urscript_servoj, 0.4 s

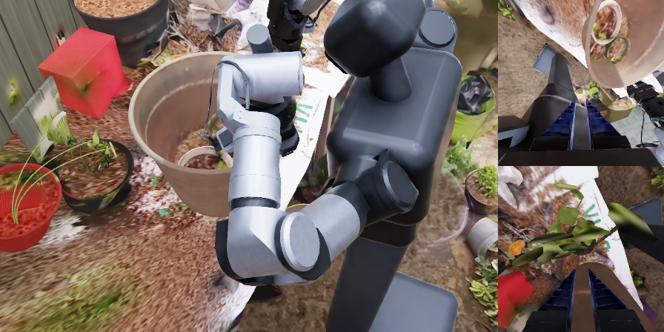R joints 61 -131 -80 -125 -102 72 84, 332 -237 227, 12 -8 -99, -91 38 -15, 27. L joints 41 123 102 -125 149 86 -24, 181 119 418, 1 -34 -94, 70 -67 25, 23. Camera -43 785 1269, 24 -55 -80, -92 -40 -1
servoj([1.0660, -2.2933, -1.4013, -2.1899, -1.7761, 1.2558, 1.4577]) # right
rq_move(189) # right
servoj([0.7146, 2.1497, 1.7734, -2.1775, 2.5963, 1.4985, -0.4139]) # left
rq_move(199) # left

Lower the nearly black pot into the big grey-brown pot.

servoj([1.0656, -2.2545, -1.3802, -2.3211, -1.6891, 1.2040, 1.8652]) # right
rq_move(200) # left
